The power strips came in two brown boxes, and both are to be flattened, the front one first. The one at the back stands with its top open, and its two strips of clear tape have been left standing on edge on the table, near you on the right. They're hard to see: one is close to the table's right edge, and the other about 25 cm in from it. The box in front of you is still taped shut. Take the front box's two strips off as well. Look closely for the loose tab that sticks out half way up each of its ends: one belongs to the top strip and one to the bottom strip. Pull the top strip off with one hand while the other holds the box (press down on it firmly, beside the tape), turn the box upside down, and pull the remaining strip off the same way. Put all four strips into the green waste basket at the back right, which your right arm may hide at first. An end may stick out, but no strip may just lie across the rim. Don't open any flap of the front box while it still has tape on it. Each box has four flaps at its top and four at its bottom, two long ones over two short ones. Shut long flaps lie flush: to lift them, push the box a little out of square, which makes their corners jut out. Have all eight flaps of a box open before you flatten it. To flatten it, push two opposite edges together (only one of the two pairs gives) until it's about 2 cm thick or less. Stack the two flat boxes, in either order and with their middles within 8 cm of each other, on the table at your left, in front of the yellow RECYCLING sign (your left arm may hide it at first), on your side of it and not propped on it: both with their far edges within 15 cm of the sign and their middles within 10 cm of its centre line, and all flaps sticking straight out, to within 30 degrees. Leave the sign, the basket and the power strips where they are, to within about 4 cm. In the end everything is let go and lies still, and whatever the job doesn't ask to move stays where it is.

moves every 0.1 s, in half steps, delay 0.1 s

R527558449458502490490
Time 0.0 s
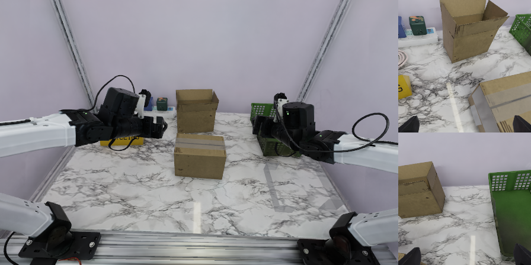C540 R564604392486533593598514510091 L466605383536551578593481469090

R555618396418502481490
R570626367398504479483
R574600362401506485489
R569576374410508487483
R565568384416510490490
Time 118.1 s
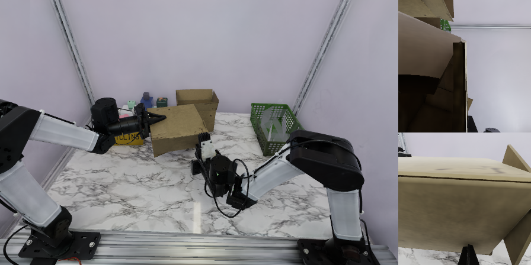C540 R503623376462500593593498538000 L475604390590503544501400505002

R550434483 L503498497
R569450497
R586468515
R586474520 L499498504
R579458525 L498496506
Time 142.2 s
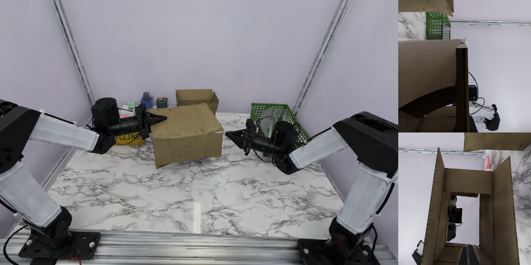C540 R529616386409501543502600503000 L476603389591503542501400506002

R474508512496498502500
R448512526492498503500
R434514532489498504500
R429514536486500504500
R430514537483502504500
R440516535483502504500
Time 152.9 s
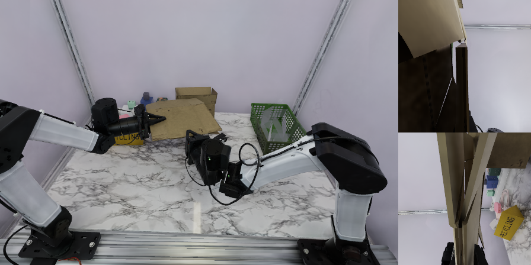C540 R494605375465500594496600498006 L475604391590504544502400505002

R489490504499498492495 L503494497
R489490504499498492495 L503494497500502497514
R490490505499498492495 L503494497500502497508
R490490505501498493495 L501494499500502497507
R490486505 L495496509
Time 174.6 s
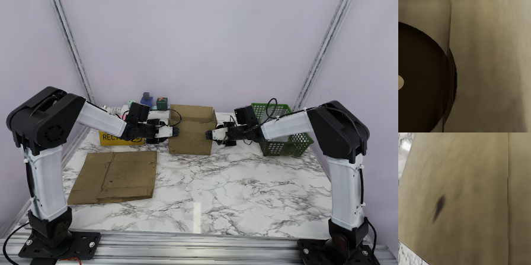C540 R522643411434557549489429570037 L472642411557556560503572431037

R482408460535512512500 L503424436526504491500
R480410459533512514500 L502426435528504490500
R478410459535512515500 L500430436528504490500
R480410469534512516500 L502434443526504488500
R478414467534512516500 L503438442526504488500
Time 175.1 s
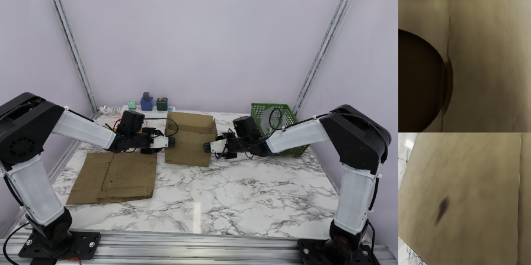C540 R521644393437559550489429569037 L471640395558556560500573432037

R478418467534512519500 L502446440525504487500
R478418486534512519500 L503448454523504489500
R478426489532512521500 L503458457522504487500
R477430493531512522500 L503466460521502489500
R478442494530510521500 L503480460521502489500
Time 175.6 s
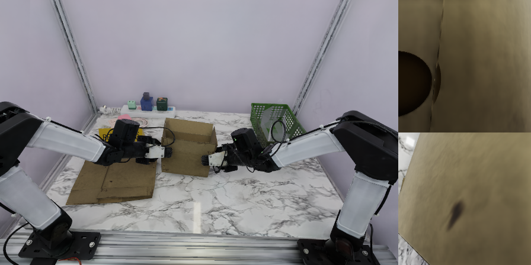C540 R520645381439558553490427568037 L470640384559553560499575434037

R479448497530510521500 L504486466519504490500
R480448517528508520500 L505488483516504490500
R480448528527508521500 L505490491515504492500
R498446530524506518500 L491488489515504492500
R510448525524506518500 L479488484512504492500
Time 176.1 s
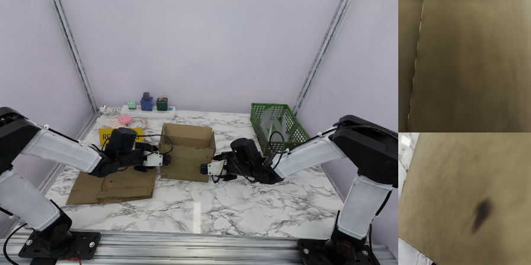C540 R519647376439556556492425566037 L469642380560551562500577437037

R520448523522506517500 L469486481511504494500
R520446529522508514500 L469484486510502495500
R524440537522510514500 L461482495510498498500
R528438544523514513500 L452490503510492501500
R531438546525516511500 L445496505509490502500
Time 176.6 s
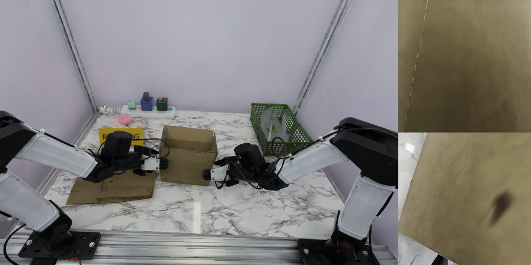C540 R520649371434555551490426567037 L470641375568546557499578438037

R536438553525518511500 L440498508507486504500
R539438559526522510500 L434500511509482505500
R545440564527524508500 L429504514507478507500
R548444566529528507500 L427510516506476508500
R550450571527530505500 L430512521505474510500
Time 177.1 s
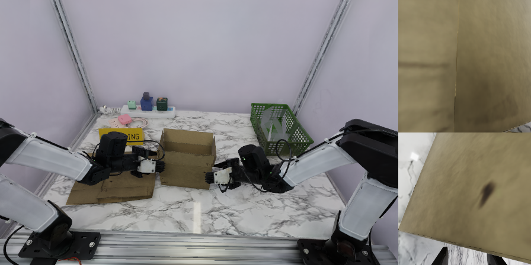C540 R520646367428552547490426566037 L470639372573543554498579439037

R549456575524532503500 L432516525504472511500
R547458576524532500500 L432518528505472512500
R547458579524534500500 L432520528504470514500
R547458579524534500500 L432520528504470514500
R547458579524534500500 L439518526502472513500
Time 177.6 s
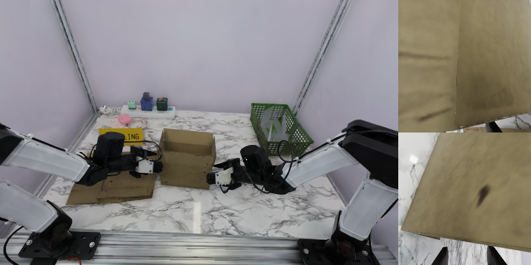C540 R520646366427551547490425566037 L468639372572543555499580440037

R544462574523532501500 L453514523502476510500
R539472564520530499500 L467514519501482508500
R531486546514526496500 L479514511499486507500
R523496528508520494500 L488510508500492506500
R517500517505514494500 L493506505499494504500
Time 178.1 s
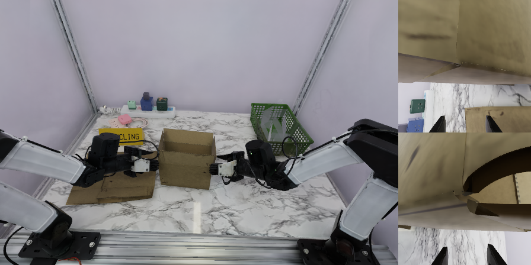C540 R524641374432545557497420560037 L462640375565544562502581441037

R512502513503510497500 L497506500
R507502507501508499500
R504502504
L504498498
L505498497
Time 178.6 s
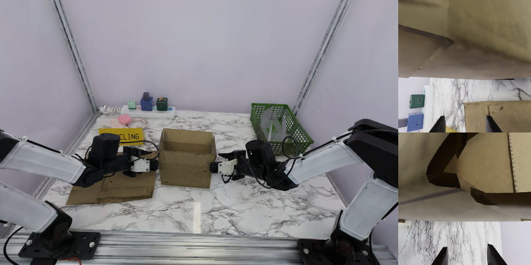C540 R526641376435545562499418558037 L461641375563545563501581441037

R497502497 L504498498
R497502497 L504498498
R497502497
R497502497
R497502497
R497502497
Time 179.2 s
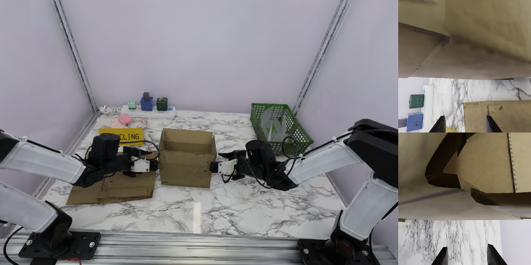C540 R526641376436545562499419558037 L461641375562546563501581441037

R497502497
R497502497 L476480458459498517500
R497502497 L449462415417492536500
L445386417410486538500
L446340423410482535500
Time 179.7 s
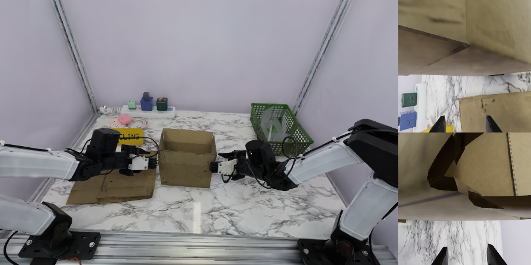C540 R526641376435545562500419558037 L460632373560555558498573432037

L459350426407480538505
L470348431413478535505
L493382430414474534500
L511432424414472534500
L557504417410480541500
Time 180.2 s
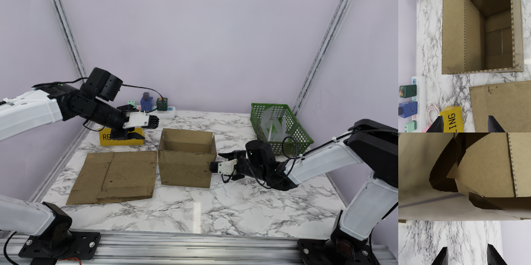C540 R526641376435545562500419558037 L463601370550578539499545411041

L590542422411484547500
L614536446426490541500
L617522467444490533500
L584508483462490522500
L563496492475492513500
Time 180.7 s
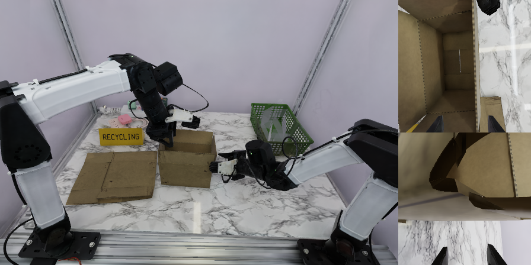C540 R526641376435545562500419558037 L488608363531595504494506400041

L526494488484492510500
L506494484488494508500
L493496481490498505500
L493496483492500503500
L496496489495500503500
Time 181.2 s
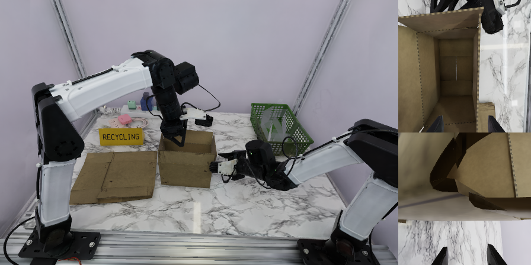C540 R526641376435545562500419558037 L492608363528596500498501400041

L496496489
L499496492
L501500493
L501502496
hold
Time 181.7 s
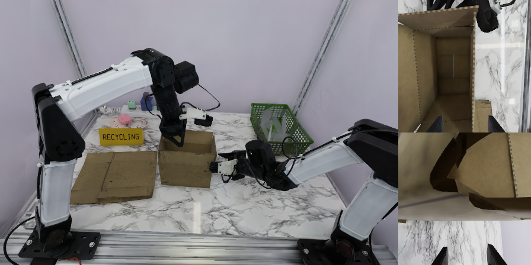C540 R526641376435545562500419558037 L491607361527596498498498400041

hold
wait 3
R525492487497506513500 L508512488501502496500
R547482474493514526500 L513528474502504491500
R563468462490520539490 L524552470503504500500
R564444458492524549490 L530560476504502504500
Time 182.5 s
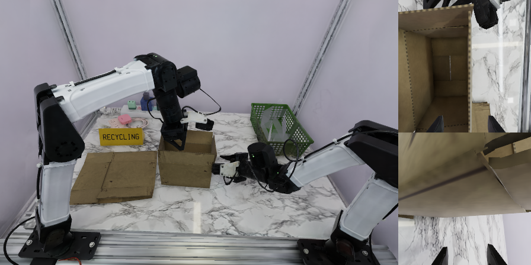C540 R531643372436545562505422562034 L492613358524597494496495400041

R546416466494528556486 L538550493509500505495
R538408467494530558492 L530560505508498509495
R529410464489530557489 L522578511507496517487
R530416463486532555493 L518588513505494518490
R530426466486532549490 L509576511505496515491
